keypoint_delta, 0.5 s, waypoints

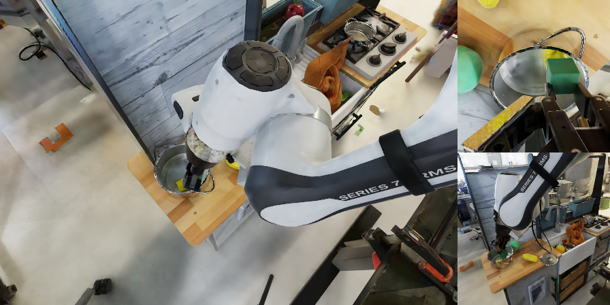R -80 508 208, -33 94 4, -19 -3 -98, 28. Camera 616, 0 90 45, 100 0 0

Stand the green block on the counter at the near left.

R540497430532499512522502578
